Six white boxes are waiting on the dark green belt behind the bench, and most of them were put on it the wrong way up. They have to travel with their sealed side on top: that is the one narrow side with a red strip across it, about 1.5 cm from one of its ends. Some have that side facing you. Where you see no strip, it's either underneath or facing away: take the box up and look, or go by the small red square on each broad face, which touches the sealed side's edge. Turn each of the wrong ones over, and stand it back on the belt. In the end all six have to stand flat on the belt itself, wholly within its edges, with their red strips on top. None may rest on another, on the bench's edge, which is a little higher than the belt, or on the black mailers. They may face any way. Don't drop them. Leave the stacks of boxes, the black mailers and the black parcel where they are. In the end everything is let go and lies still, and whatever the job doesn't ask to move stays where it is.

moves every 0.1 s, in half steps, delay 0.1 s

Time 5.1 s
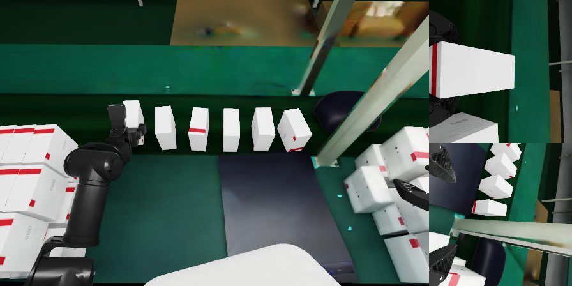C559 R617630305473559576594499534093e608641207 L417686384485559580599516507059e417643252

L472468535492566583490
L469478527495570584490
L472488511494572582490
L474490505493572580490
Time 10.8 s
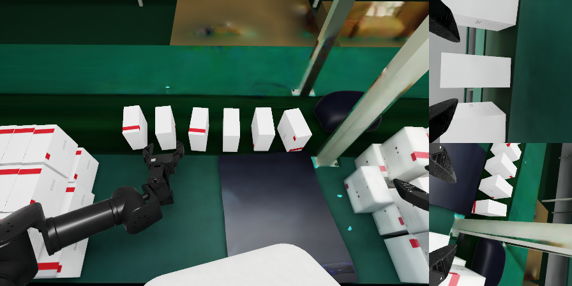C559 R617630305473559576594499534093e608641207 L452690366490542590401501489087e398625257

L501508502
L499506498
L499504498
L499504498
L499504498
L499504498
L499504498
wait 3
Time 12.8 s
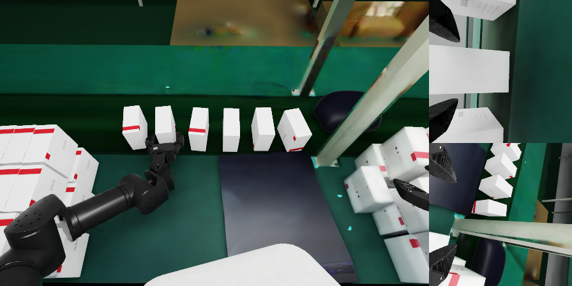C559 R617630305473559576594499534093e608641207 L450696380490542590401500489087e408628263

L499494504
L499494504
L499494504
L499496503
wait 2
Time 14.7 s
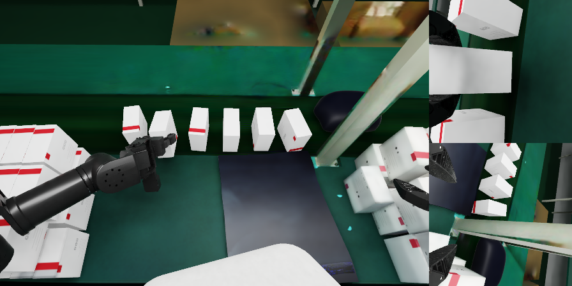C559 R617630305473559576594499534093e608641207 L451682366508572569401513498059e392610261

L490460434440484459490
L486472435439472457490e498492501
L485488437434460461490e505510503
L491502436429454465490
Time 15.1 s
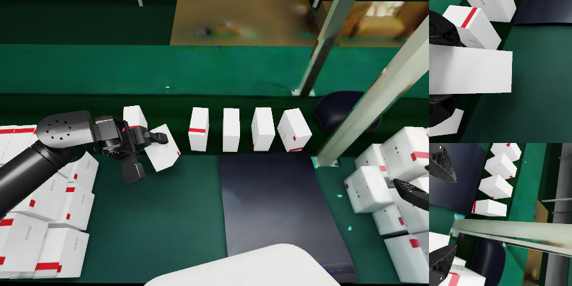C559 R617630305473559576594499534093e608641207 L450676349527591532411536472059e388603260

L498518437428448474490
L499530441425444483490
L503544446433450495490
L506552456444458504490
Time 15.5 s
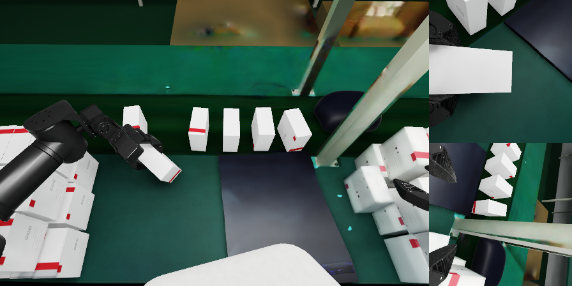C559 R617630305473559576594499534093e608641207 L449680336537593496437522426059e391606262

L509540470464474506490
L506528481478484503490e520522508
L503512491490492501490e511516502
L503504497
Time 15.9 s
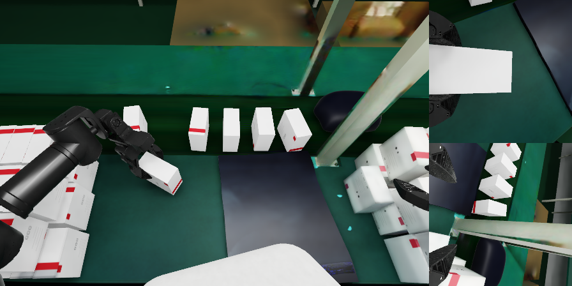C559 R617630305473559576594499534093e608641207 L449687330536591480451501413059e395610265

hold
hold
hold
L503514501
L503528501
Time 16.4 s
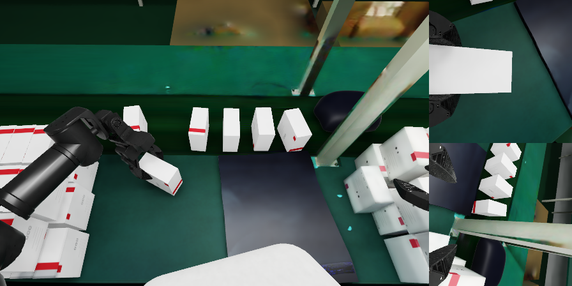C559 R617630305473559576594499534093e608641207 L449687330537591480452501413059e396611264

L500530500
L499522498
L499510498
L499506498
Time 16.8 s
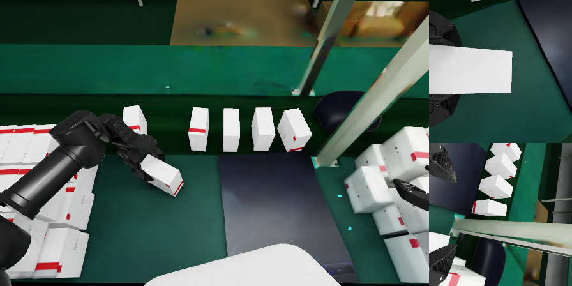C559 R617630305473559576594499534093e608641207 L450691331537591480452501413059e397613265

hold
hold
hold
L500502500500500500534
L500502500500500500534
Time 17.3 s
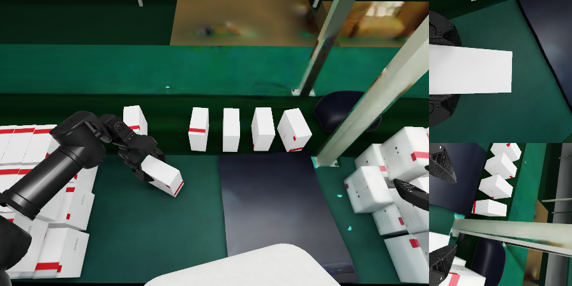C559 R617630305473559576594499534093e608641207 L450692330537591480451501413061e397613265

L502502499503500508528
L501502497507500515512
L507498496517502530500
L506498494525502542500
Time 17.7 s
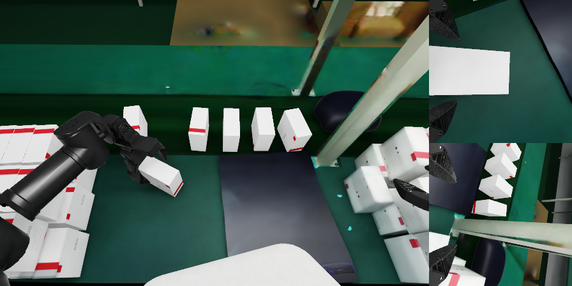C559 R617630305473559576594499534093e608641207 L449692331529594484452500412092e396612265

L521494489529504549500
L518496485531502555500
L524498483525504549500
L523502482520506540500
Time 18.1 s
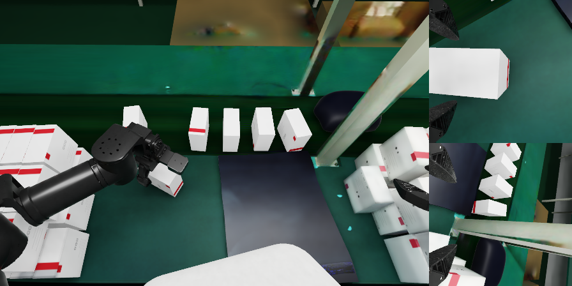C559 R617630305473559576594499534093e608641207 L450691331492600505453501412092e397611266

L513504489513504525500
L511504490507502515500
L503500497504500507500
L505500496
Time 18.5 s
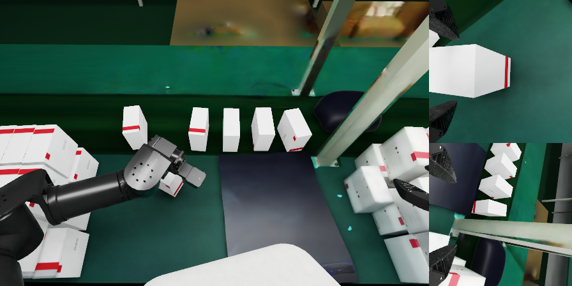C559 R617630305473559576594499534093e608641207 L452692329476596514451501413092e403613270

hold
hold
hold
L500500500500500500460
L500498500500500500460
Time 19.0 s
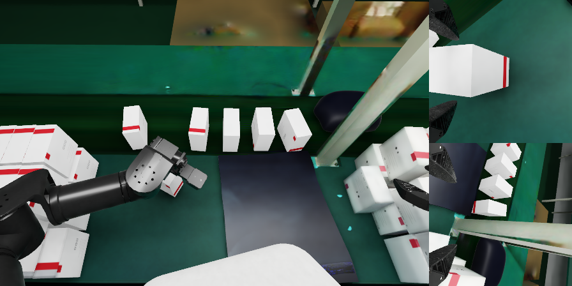C559 R617630305473559576594499534093e608641207 L453692329476596514451501413090e403613270

L498498501500500500463
L500498500500500500480
L498486501498498501491e499476511
L498474501498496501491e499468515
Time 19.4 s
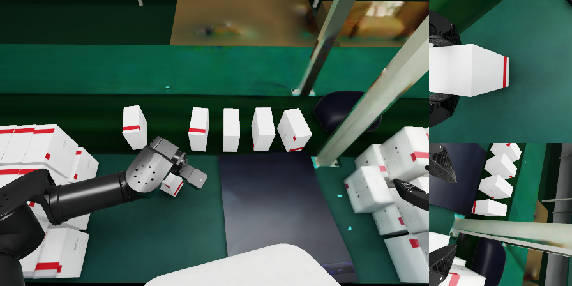C559 R617630305473559576594499534093e608641207 L453691328476596514451500413059e402612270

L491446516506514494491
L487428525509532484490
L472422543515530457490
L467426558519522430490
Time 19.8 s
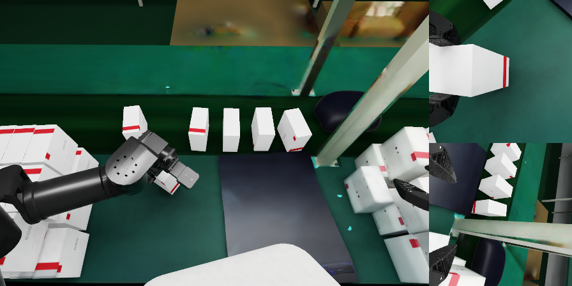C559 R617630305473559576594499534093e608641207 L452682331488598518440508421059e395605266

L455438560514486417490
L456454557504458412490
L469472553497444417490
L473482551491436423490
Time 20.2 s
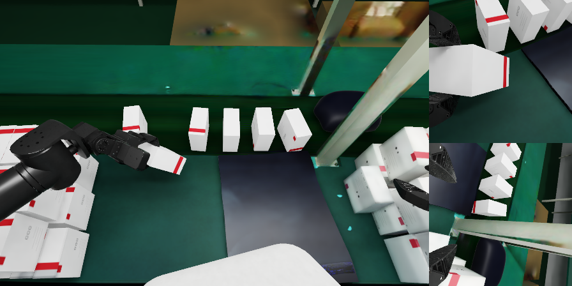C559 R617630305473559576594499534093e608641207 L449672341542586528466544417059e380599249

L485492549486430427490e491526467
L491494549483428430490e495530472
L497500554481424437490
L501504559480420441490
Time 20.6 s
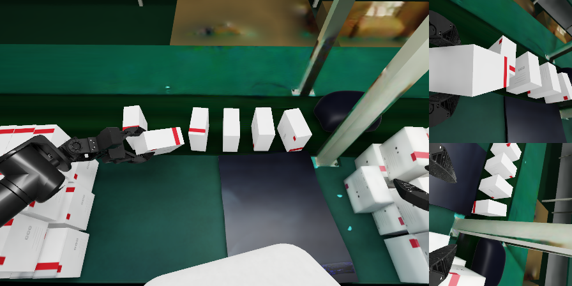C559 R617630305473559576594499534093e608641207 L446670352562561549535534413059e378604243

L519520576484420453490
L531534591486420465490
L539554597503430472490
L534570596518438479490e601632531
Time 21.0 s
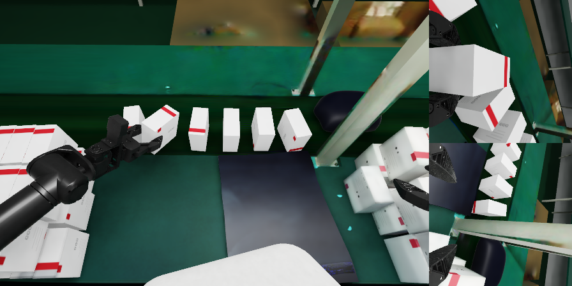C559 R617630305473559576594499534093e608641207 L448675368541550576585509448059e384614246

L522584564523450480490e605630505
L513572540525458475490
L499548517520470483490
L499534503511482490490
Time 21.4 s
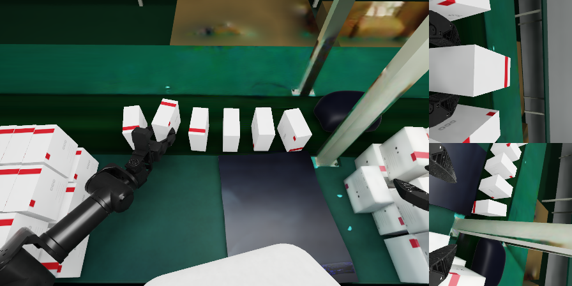C559 R617630305473559576594499534093e608641207 L451689381518532593598502480059e402635249

L499508503507492496490
L497498503
L497490505
L497490505
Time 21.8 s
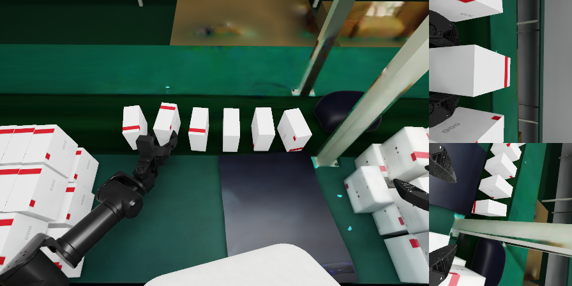C559 R617630305473559576594499534093e608641207 L451693380514529595599500485060e407640248

L497490505
L497490505
L499494504
L501496502
hold
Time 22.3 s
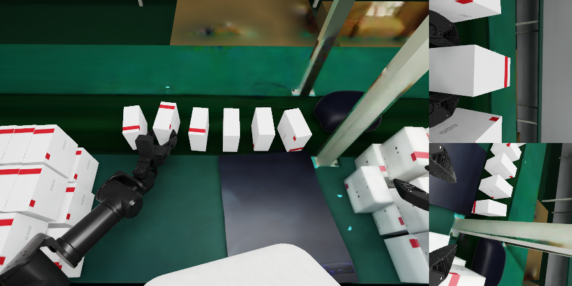C559 R617630305473559576594499534093e608641207 L451692381514528595599500485060e407640248

hold
L500510500
L498524501
L497530499
L499526496
L501514496
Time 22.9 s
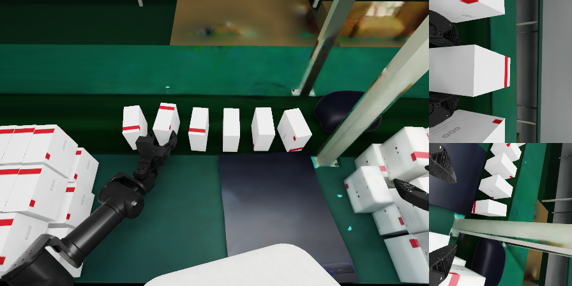C559 R617630305473559576594499534093e608641207 L450695381514527595599500486060e409641248

L503510495
L503506497
L503506497
L503506497
L501506497
L501504497
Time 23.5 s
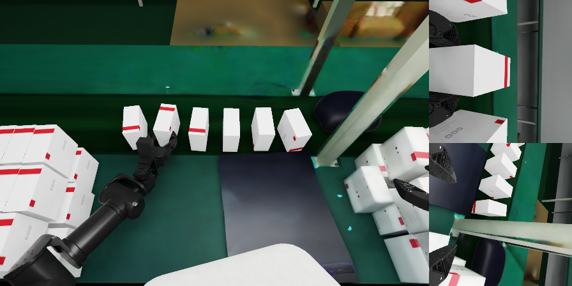C559 R617630305473559576594499534093e608641207 L450696381514527595599500486060e409641248

hold
hold
hold
hold
R485506511496494495500 L500500500500500500525
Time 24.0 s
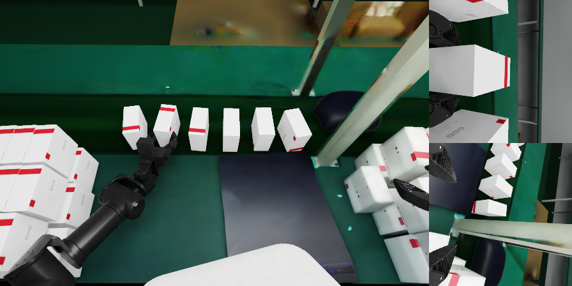C559 R617630305473559576594499534093e608640207 L451696381514528595599500486060e409641248

R472512522493486492500 L499500498500500500525
R436526543485472482500 L497496480506498500520
R412538559481462475500e556444540 L494496462515498499508
R393546564480456471500e557436557 L486492422524498496500
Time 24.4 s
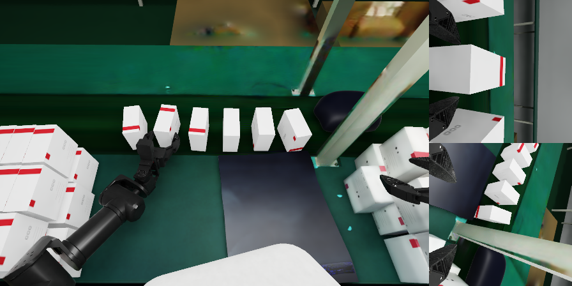C559 R608633312469566568588494546093e613636212 L451693379514523596599500486082e409642246

R394548561481458468500 L478482391530498494500
R387552559483460470500 L469484394520490489500
R384552558485462469500 L460480414510482486500e481512424
R386550551489464468500 L472476448505488490500e486506446
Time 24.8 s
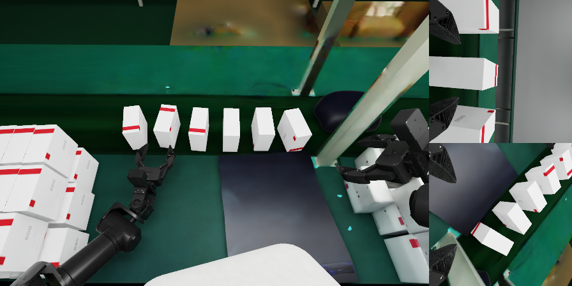C559 R587643324468581550569484570093e620624226 L446688362509505599600496491083e405645234

R389550548493464467500 L476486468502492493500
R391552545495462461500 L485492486
R388552544499460458500 L494500494
R388554542504450448500 L496504499
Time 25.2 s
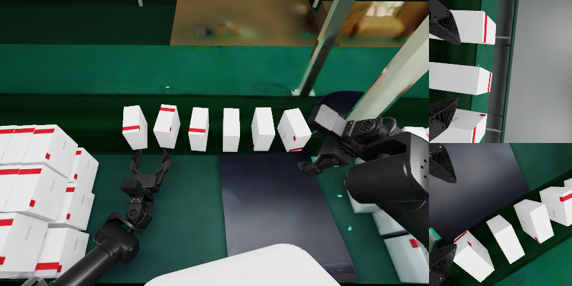C559 R565654334478590539544473586093e616616247 L443685356505502600600492496083e403645227

R388560542505440439500 L496504499
R396562537507430432500 L496504499
R404560534510424429500e421476577 L497504499
R418558532511420431500e429482558
